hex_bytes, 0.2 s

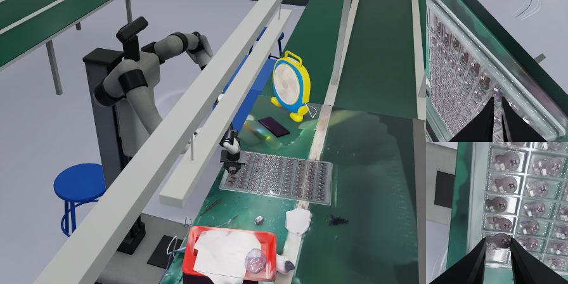R 83 1230 1581, 0 98 19, 99 2 -11, 26. L 85 1243 1742, 20 76 -62, -22 65 73, 7. Camera 1285, 0 56 83, 100 0 0

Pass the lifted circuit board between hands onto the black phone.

8F483681583F91073EC997B27606EA8BB843824E11
